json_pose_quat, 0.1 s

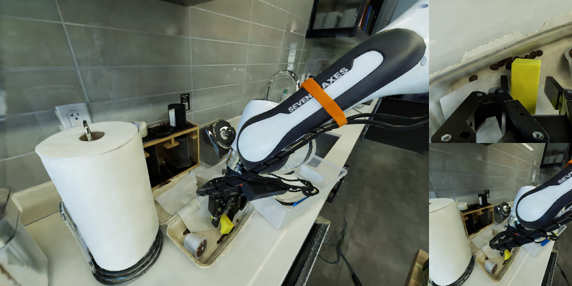R 486 294 34, -2 32 -95, 4 95 32, 49. Camera 235 512 453, 72 -52 -46, -58 -82 3
{"arm": {"position": [0.486, 0.294, 0.034], "rotation": [0.012, -0.019, -0.986, -0.164], "gripper": 0.049}}

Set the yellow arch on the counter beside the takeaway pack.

{"arm": {"position": [0.485, 0.292, 0.037], "rotation": [0.012, -0.020, -0.986, -0.164], "gripper": 0.050}}
